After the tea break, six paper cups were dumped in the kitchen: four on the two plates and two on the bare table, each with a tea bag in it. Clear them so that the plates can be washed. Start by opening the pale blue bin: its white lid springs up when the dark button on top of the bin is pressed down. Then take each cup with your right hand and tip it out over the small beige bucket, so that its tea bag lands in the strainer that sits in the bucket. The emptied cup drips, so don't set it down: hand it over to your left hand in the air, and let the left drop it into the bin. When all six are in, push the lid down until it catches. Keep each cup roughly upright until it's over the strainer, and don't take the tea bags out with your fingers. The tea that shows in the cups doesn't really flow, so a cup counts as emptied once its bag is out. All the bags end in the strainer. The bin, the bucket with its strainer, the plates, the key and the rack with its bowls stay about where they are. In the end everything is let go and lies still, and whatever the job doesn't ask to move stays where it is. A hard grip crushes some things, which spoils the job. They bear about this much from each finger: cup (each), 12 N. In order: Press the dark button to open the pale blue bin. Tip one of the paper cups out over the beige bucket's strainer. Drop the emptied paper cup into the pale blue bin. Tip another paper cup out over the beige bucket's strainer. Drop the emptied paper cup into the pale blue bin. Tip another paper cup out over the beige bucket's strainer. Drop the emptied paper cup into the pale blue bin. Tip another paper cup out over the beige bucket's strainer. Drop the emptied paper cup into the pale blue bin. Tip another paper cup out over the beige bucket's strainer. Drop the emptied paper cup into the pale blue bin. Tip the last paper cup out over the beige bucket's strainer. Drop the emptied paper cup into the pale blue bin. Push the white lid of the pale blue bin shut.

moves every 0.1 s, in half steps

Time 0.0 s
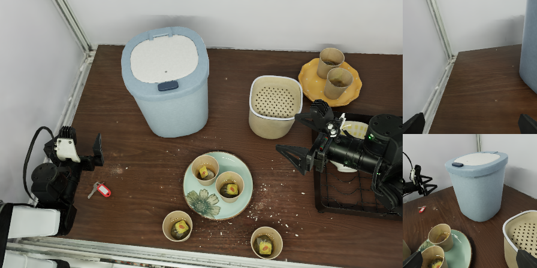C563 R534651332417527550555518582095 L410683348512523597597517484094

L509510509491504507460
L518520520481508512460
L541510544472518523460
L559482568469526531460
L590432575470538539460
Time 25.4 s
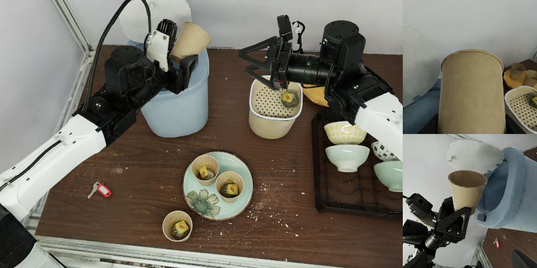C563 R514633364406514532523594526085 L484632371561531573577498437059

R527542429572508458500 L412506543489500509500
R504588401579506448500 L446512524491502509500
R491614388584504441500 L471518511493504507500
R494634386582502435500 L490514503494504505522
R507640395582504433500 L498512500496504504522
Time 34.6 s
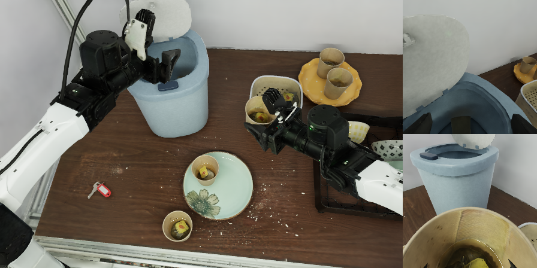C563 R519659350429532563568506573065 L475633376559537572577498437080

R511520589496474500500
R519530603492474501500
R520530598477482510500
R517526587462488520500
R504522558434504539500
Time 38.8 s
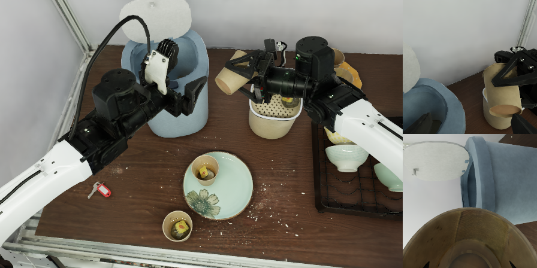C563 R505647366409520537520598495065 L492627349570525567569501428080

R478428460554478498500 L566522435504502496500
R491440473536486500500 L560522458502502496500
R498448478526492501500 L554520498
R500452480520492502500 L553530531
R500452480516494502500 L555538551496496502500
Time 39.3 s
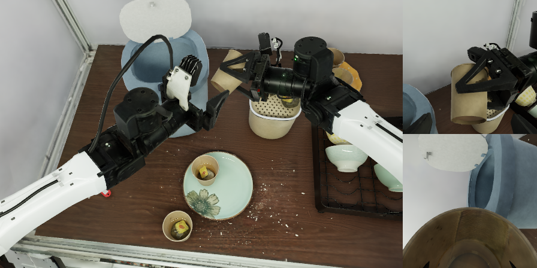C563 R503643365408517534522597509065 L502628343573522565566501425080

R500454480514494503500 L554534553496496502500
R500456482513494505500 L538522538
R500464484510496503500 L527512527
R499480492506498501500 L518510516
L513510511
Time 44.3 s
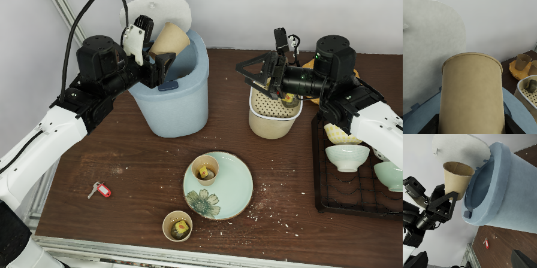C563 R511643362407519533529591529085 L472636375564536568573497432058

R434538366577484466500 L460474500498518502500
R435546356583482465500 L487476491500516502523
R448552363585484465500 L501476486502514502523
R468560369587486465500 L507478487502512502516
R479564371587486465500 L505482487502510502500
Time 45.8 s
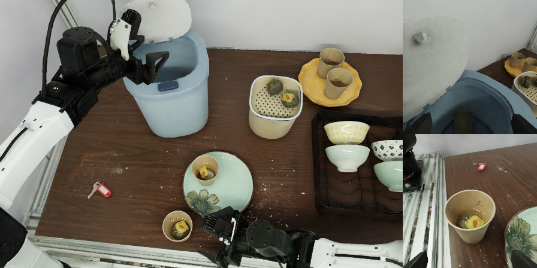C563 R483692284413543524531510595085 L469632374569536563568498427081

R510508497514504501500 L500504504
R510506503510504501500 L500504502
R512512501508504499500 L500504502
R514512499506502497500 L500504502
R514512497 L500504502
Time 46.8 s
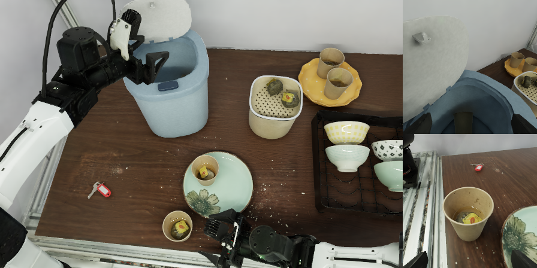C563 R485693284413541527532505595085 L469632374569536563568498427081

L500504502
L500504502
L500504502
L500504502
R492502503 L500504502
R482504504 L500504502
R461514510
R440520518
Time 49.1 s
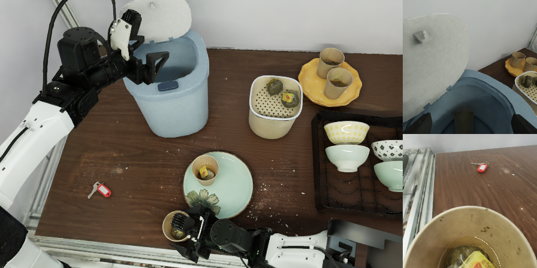C563 R466704290413541527532505595085 L469633374569536563568498427081

hold
hold
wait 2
R500500500500500500478
R500500500500500500478
R500500500500500500485
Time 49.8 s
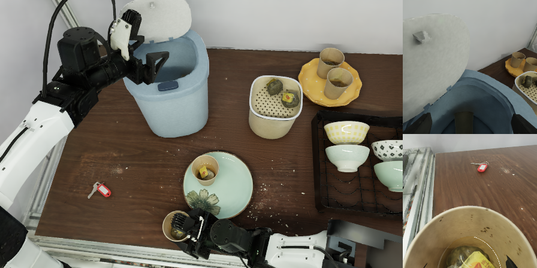C563 R465704290413541527532505595066 L469633374569536563568498427081

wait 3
R500494498
R500488498
R504464504
R509442509
R525410526500504502500
R536376541500506504500
R555356569503510508500
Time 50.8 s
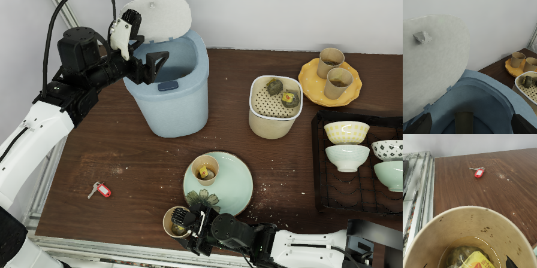C563 R467698291414543528533505594066 L469632374569536563568498427081

R573360585503512508500
R586388594502514504500
R592414593502512500500
R598438597502512498500
R601450598502512498500
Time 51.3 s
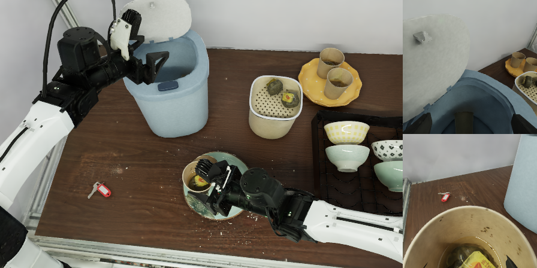C563 R483674315416536540546506589066 L469632374569536563568498427081

R605456604502514498500
R605456604502514500500
R603450602502512502500
R599440602504512504500
R585430588507510505500
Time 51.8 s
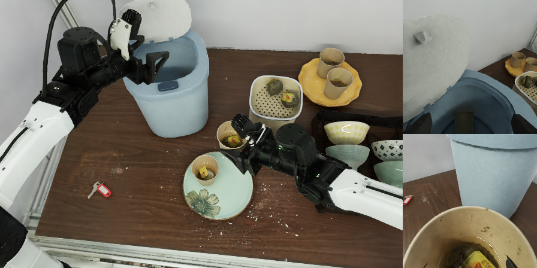C563 R504670339423538552558507581066 L469632374569536563568498427081

R572428573509508507500
R546440541509504505500
R530450521509500505500
R515458505508498503500
R510462497506496503500
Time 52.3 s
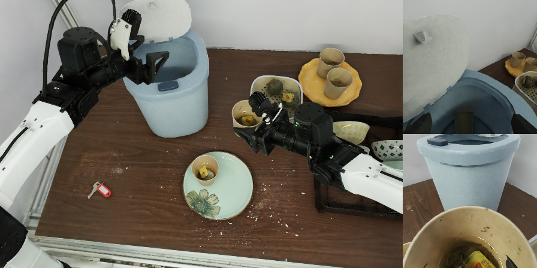C563 R512666348425536556562508578066 L469632375569536563568498427081

R508464495506496503500
R508464497508498503500
R508462497508498503500
R508462497508498503500
R508466497506498501500
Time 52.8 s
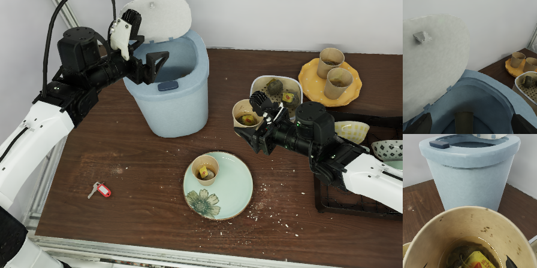C563 R512665348425536555561507579065 L469632375569536563568498427081

R506472497506498501500
R502486500
hold
R500510500
R500510500
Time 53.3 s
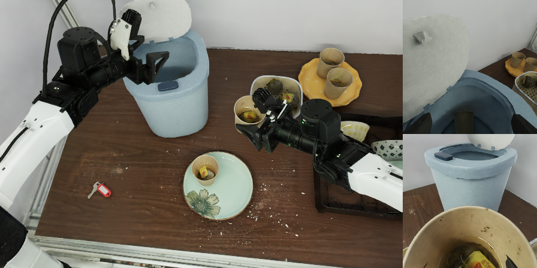C563 R513660348424533556560505580065 L469632375569536563568498427081

R500508500
R500508502
R500508502
R500508502
R500508500
R500508500
R500508500
R503508506498496500500
R505508512498490500500
R518510534498484500500
R526512554498480500500
R540512576492482503500
R549514585485484508500
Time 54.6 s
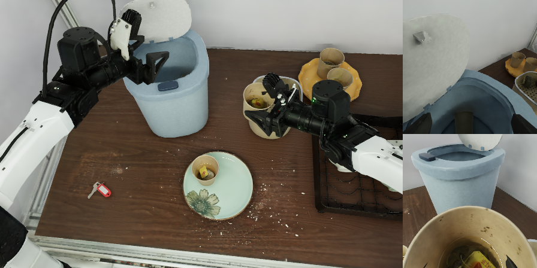C563 R519660359421532552557507582065 L469632375569536563568498427081

R544512576464494520500
R534514561445506530500
R511510529414522545500
R495506509391534559500
R483508494374544567500
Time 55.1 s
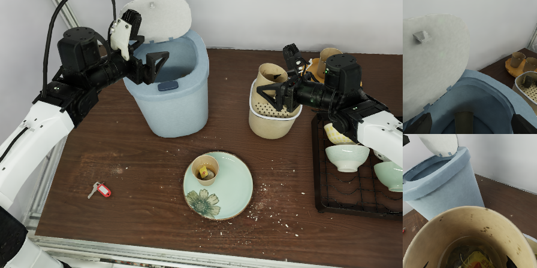C563 R527661371420533550559546566065 L469633374569536563568498427081

R479512488365552572500
R478518484359556575500
R476520484357560575500
R478516486361560573500
R481510492364560570500
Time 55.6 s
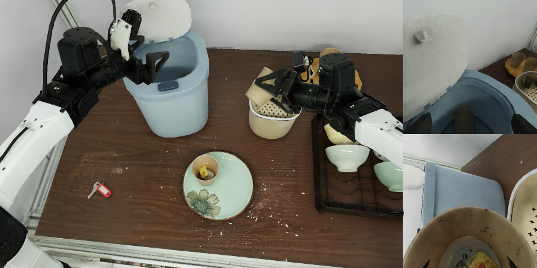C563 R527667370420537548538592492065 L469633374569536563568498427081

R481510494378558567500
R481516494388554562500
R479526490405546550500
R477528490420540542500
R479526492441532530500
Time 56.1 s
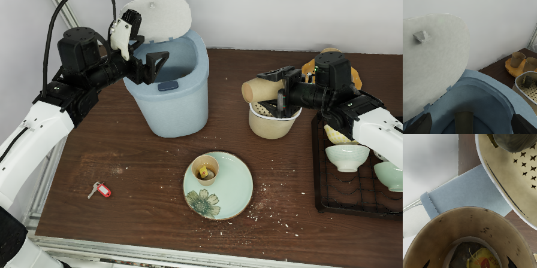C563 R525669367422539549499578437065 L469633374569536563568498427081

R481526492454524523500
R485526493469516513500
R489526495479510508500
R491526495486506503500
R489526495490504501500
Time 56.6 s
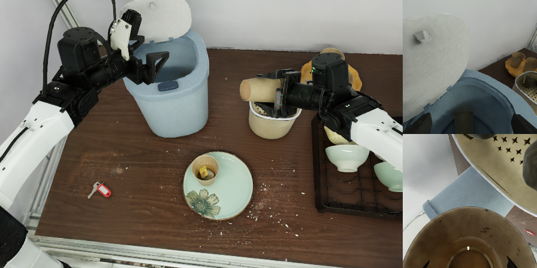C563 R524669366422539549488568428065 L469633374569536563568498427081

R489526495492504501500
R489526495492502499500
R491524495494502499500
R496522496
R500516498
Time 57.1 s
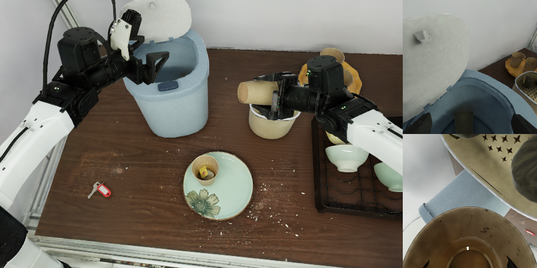C563 R523672365423540549487566426065 L469633374569536563568498427081

R502508500
hold
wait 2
R496482496514490497500 L505488491502498498500
R491464493529478491500 L510478483506496497500
R483422488557462486500 L528470461510494495500
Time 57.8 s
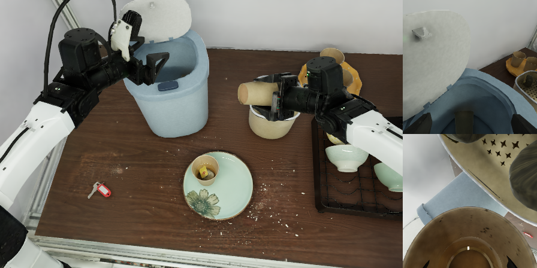C563 R523673365423541549489567427065 L469633375568536563569498427081

R474384487583448482500 L544456439513494493500
R458338484611440481500 L563446411517494488500
R446304481633436480500 L570434398521494486500
R433318471629442485500 L570440396520492484500
R424340462621448488500 L570448400518490484500
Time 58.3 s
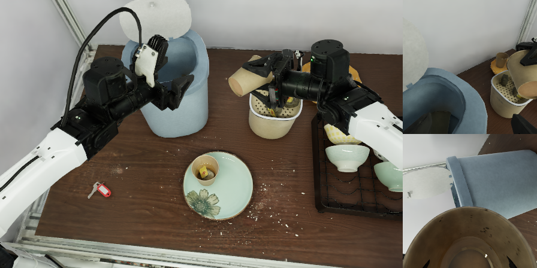C563 R516653367414527543515594471065 L483634358570533563567499425081

R427386459594458492500 L569462411514490484500
R438422464570468495500 L568468419513490487500
R464450480546480497500 L561468444511492487500
R483466492530488499500 L555468464511492487500
R494466497520492500500 L547470505509492489500
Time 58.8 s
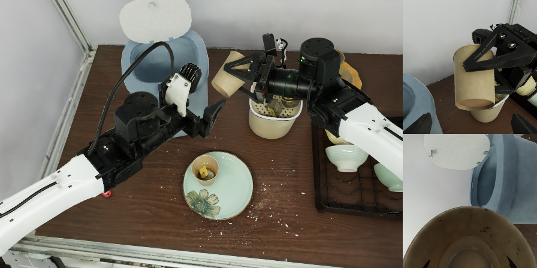C563 R505642362408517534521597509065 L500633341573526563565501424081

R496462498516494502500 L548482535505492491500
R498462498514494503500 L548490553503494494500
R498462498514496503500 L542480552503494494500
R498468498512496503500 L528468539505494491500
R500480498508498501500 L519456528507496489500
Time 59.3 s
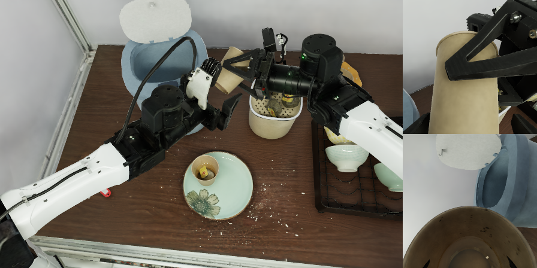C563 R504638362407514533520597515065 L509637348572528564566501425081

R500490498 L508458519507496491500
R500496500 L503462514505496491500
R500496500 L503464510505496491500
L503464508505496491500
L503464508505496491500
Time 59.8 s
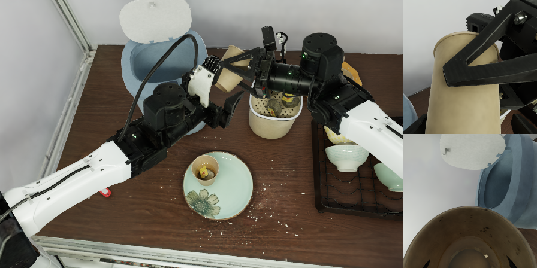C563 R504637362407513533520597517065 L510636348572527564566501425081

L501464510505496491500
L499468508505496493500
L499478506504498496500
L500492502
hold
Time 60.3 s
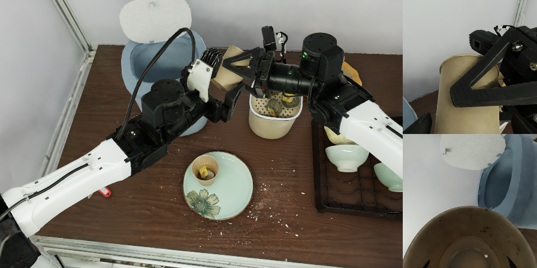C563 R504637362407513533520597517065 L510632349572523566567500426081

hold
hold
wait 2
L500502500500500500475
L500502500500500500475
L500502500500500500484
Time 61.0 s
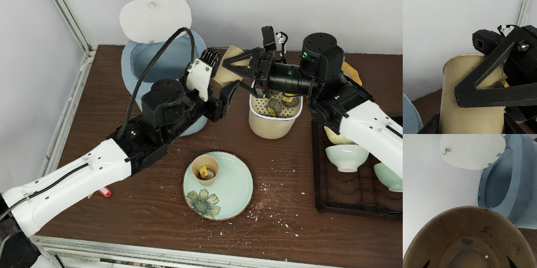C563 R504637362406513533520597517065 L509632350571523567569501427059

L504502498
hold
hold
R502500498498500500520
R502500498498500500520
R502500498498500500515
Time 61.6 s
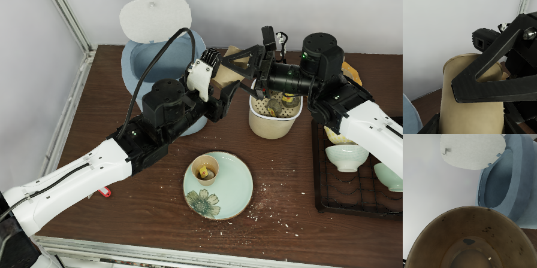C563 R504637362406513533520597517084 L509632350571523567569501427059

hold
L500496498
L500496498
L491498507500498500500
L482498516500496500500
R504500498500498500500 L457502537496492502500
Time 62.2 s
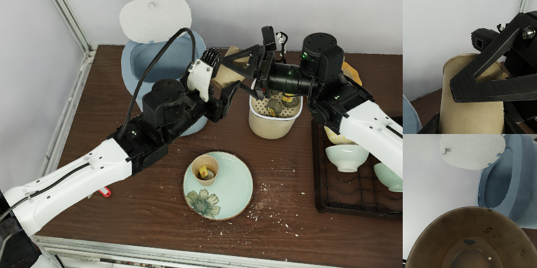C563 R504637362406513533520597516085 L509632351571523566568500427059

R510500499 L433508557494486505500
R535494508504496498500 L403510576489484509500
R558492516508496497500 L386512584485484514500
R574496519523502490500 L377506579481490514500
R578500514540506482500 L375498573481494514500
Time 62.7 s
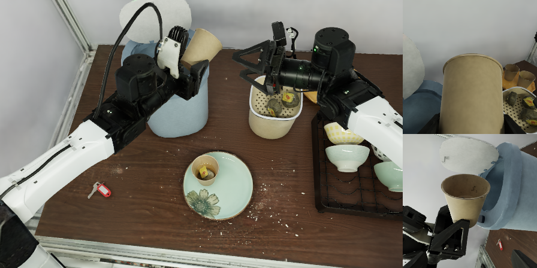C563 R511636366407514534521596519085 L490633368562528573576499435059

R540524476561506468500 L391500555483498512500
R502552445574506454500 L410504541487500511500
R476586418584504441500 L444512520491502511500
R456604402592502432500 L469514507493504509500
R459620398593498428500 L488510499495504509522
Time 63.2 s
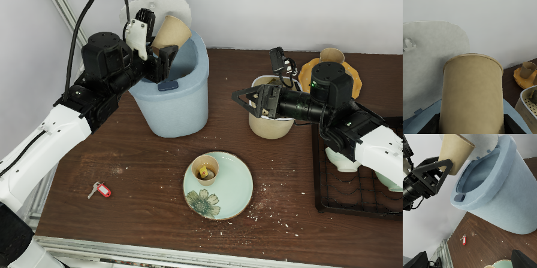C563 R509648350412526539544573552085 L475632376559533573578497438062

R472626404593498428500 L494506497497504506522
R482628419586500437500 L494506499497502506515
R485626427581502444500 L492508499497502506500
R481624432568502457500 L492508499497500506500
R481620434561502464500 L492508499497500506500
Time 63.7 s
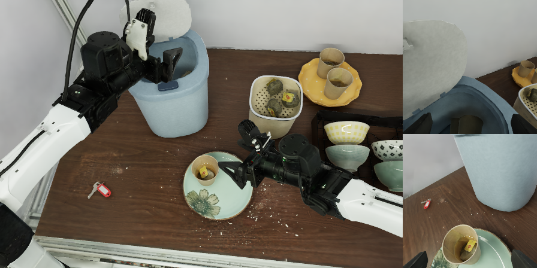C563 R502674327420540545557528577085 L476632376560534572577497437080

R488604443548502473500 L492506501497500506500
R495602452536502476500 L494504501
R503578472524504483500 L496502500
R507552485517504488500 L500504500
R508530499511504493500 L500504500
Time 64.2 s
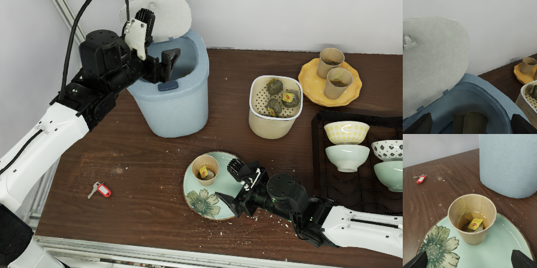C563 R500688317424541549558509581085 L475633376559537572577498437080

R508520501510504495500
R508524501505502493500
R508528499503502494500
R508530497503502494500
R508530497503502494500
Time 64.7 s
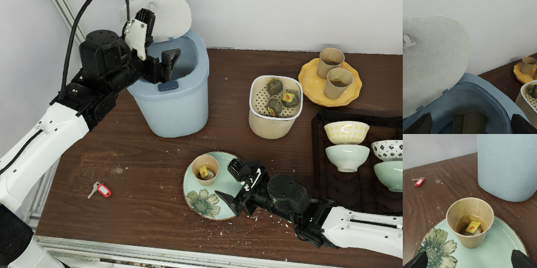C563 R500688318424540551558507581085 L475633376560537572577498437080

R508528497501502494500
R506518497
R502504500
hold
hold
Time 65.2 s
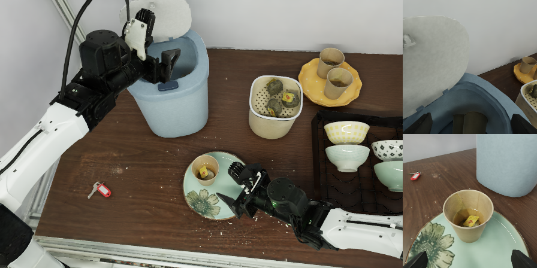C563 R501690317425541552559505580085 L475633376559537572577498437080

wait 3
R492504505
R485508510
R468518521
R449516535
R429514550505500506500
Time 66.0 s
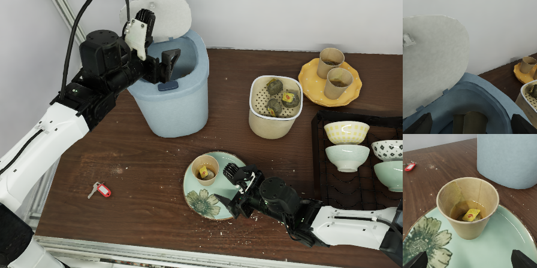C563 R498698319427545551559505580085 L475633376559537571577498437080

R419512556505500508500
R425512552505500508500
R434510547505500508500
R451498535505500508500
R461486528505500508500
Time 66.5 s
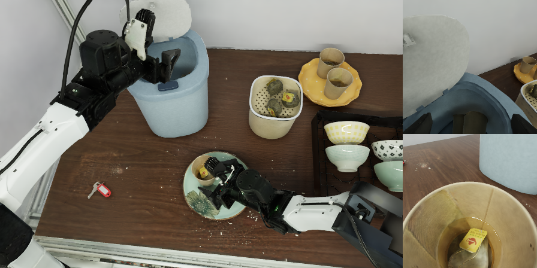C563 R488705326427545551559505580085 L475633376559537571577498437080

R472478519505500508500
R478472516505500508500
R483474514505500508500
R485476512505500506500
R485476512505500506500
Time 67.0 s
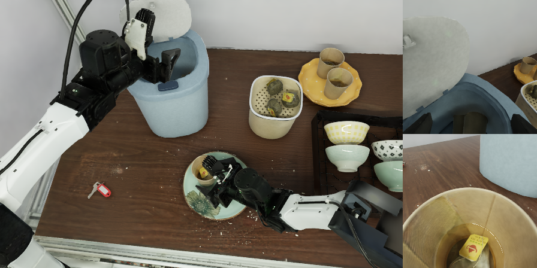C563 R486705327426544551559505580085 L475633376560536572577498437080

R485478512505500506500
R487480509503500506500
R493488507
R498496502
hold
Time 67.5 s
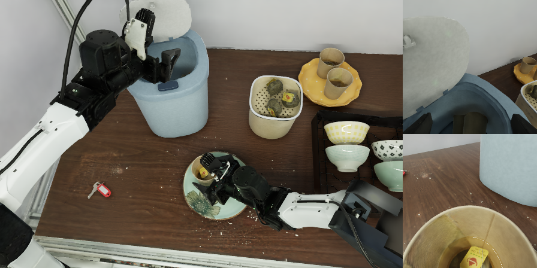C563 R484702329425542552559505581085 L475633376560536572577498437080

hold
hold
R500500500500500500477
R500500500500500500477
R500500500500500500485
hold
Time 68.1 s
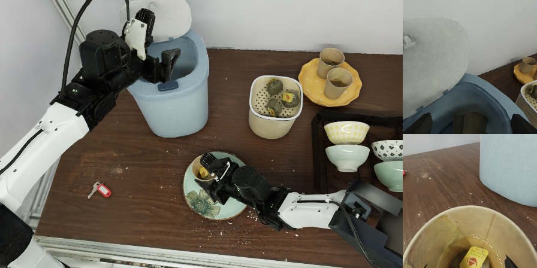C563 R484702329425542552559505581065 L475633376560536572577498437080

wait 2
R500494500
R500488500
R504466502
R507442505
R517404512
R526366517502502502500
R542338538505504508500
R560334552507508509500
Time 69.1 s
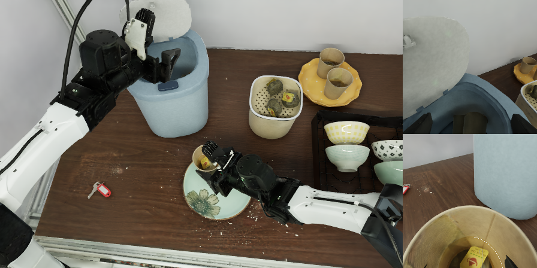C563 R486690331426541553560506580065 L475633376560536572577498437080

R577360567505510506500
R590386571502510504500
R591410569502510502500
R591422565502508502500
R571434549504506502500
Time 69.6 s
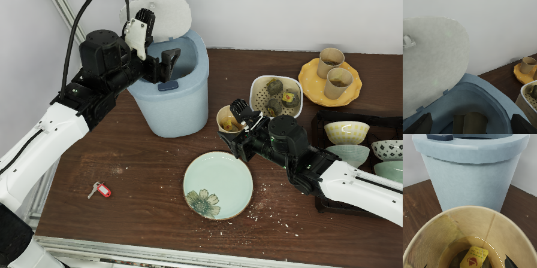C563 R504668349431536563569506572065 L475633376560536572577498437080

R554440535504504504500
R529452513
R514460499
R507462493504496502500
R505460493504496504500
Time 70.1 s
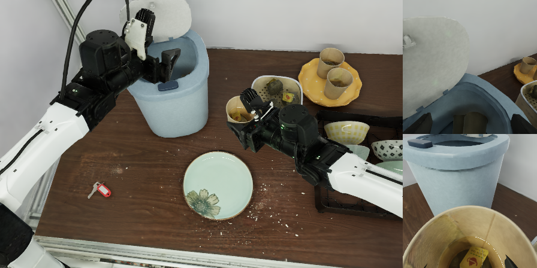C563 R509666352432536564571506571065 L475633376560536572577498437080

R506460495506496503500
R506470497
R504490500
R502508500
R500512500
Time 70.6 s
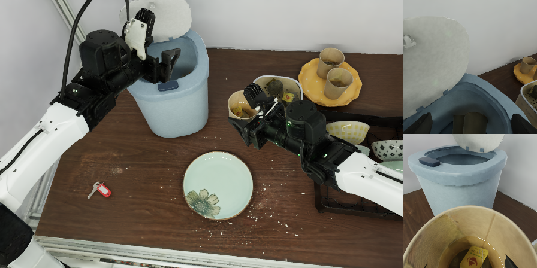C563 R509660352431532564569505572065 L475633376560536572577498437080

R500512502
R500512502
R500512502
R500512502
R500510502
R500510502
R500510500
R501510506498494498500
R503512510498488498500
R519512530498480498500
R529510547498474500500
R547508570494476505500
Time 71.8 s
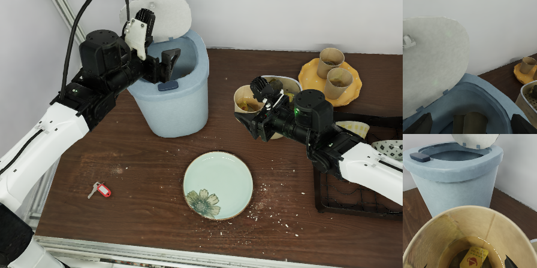C563 R514661358427533560565506576065 L475633376560536572577498437080

R556508579489478509500
R549508569466488522500
R540506556447498532500
R513500527417514549500
R495496507394528563500
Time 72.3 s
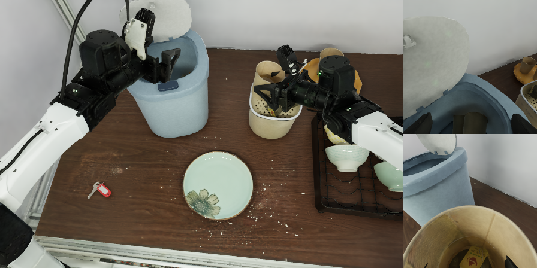C563 R526661374423533555564532570065 L475633376560536572577498437080

R481498492375540573500
R476498486365548578500
R472508485359550579500
R472514485357552579500
R472522485361552578500
